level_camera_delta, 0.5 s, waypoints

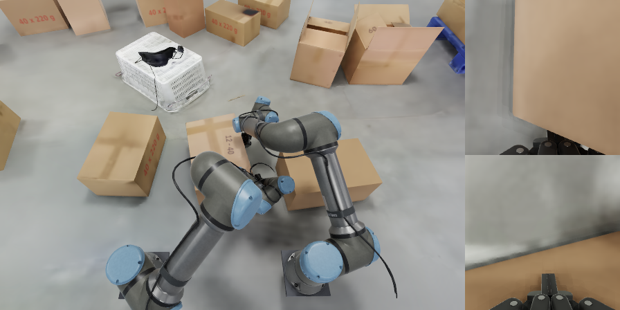R 59 1148 826, -32 86 -40, 20 -35 -91, 0. L 111 1157 590, -39 83 40, -19 -50 85, 0. Camera 1222, 0 83 56, 100 0 0

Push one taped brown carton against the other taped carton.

R487490497500501502500 L491492497500502501499
